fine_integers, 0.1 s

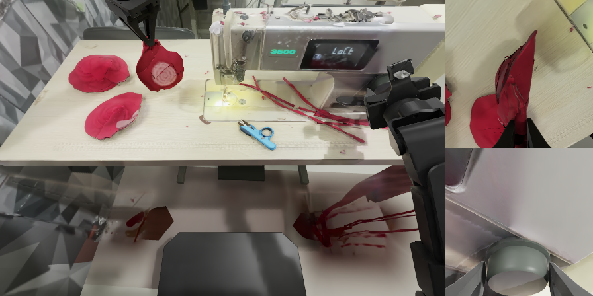R 543 -336 112, 95 -21 -21, -4 -81 59, 50. L 639 199 172, 10 -3 -99, -68 -74 -4, 9. Base. Camera 219 27 399, 50 1 -86, 0 -100 -1
54264,-33648,11169,20614,4524,15434,5034,63922,19867,17184,-29148,11382,-1566,898,0,0,0

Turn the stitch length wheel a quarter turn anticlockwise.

54224,-33281,10962,20277,4915,15292,3591,64352,20063,17297,-29423,10867,-1524,32,0,0,-2
